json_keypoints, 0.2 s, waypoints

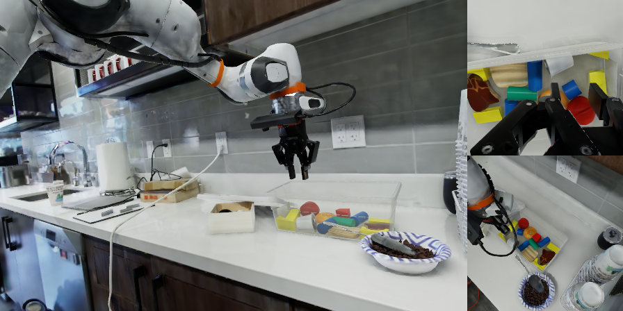R 697 -211 162, 7 -3 -100, 15 99 -2, 37. Camera 0 -520 279, 80 60 -6, 59 -80 -10
{"arm": {"points": [688.6, -207.5, 281.5, 692.5, -239.4, 162.3, 701.2, -182.7, 161.3]}}

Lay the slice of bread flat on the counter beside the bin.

{"arm": {"points": [699.3, -239.0, 281.6, 703.5, -270.1, 162.1, 710.0, -212.0, 161.5]}}
